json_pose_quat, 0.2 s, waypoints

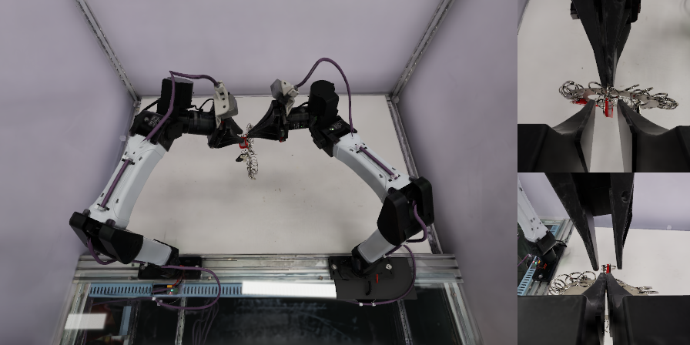R 287 33 347, -13 99 -2, 99 13 -2, 2. L 284 67 341, 17 -91 -38, -98 -14 -12, 24. Camera -178 8 951, 49 1 -87, 0 -100 -1
{"right": {"position": [0.287, 0.033, 0.347], "rotation": [0.530, -0.476, -0.531, -0.459], "gripper": 0.002}, "left": {"position": [0.284, 0.067, 0.341], "rotation": [0.326, 0.606, -0.570, 0.449], "gripper": 0.024}}

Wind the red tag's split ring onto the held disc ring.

{"right": {"position": [0.287, 0.033, 0.346], "rotation": [0.533, -0.474, -0.532, -0.457], "gripper": 0.000}, "left": {"rotation": [0.325, 0.607, -0.569, 0.451], "gripper": 0.015}}
